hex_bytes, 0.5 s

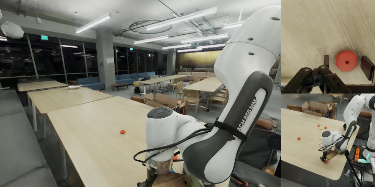R 56 470 295, 2 100 0, -96 2 -29, 52. Camera 488, 0 25 97, 100 1 0

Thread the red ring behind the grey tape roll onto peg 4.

80080C80380080080062D
